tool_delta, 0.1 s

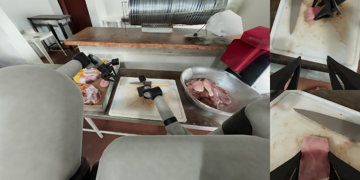R 43 544 526, -30 64 71, 92 -1 40, 43. L -139 414 508, 57 82 7, 13 -1 -99, 50. Base. Camera 575, 0 72 69, 100 1 0

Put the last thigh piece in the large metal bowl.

R496503500501500501457 L500500500500500500501 B500500500
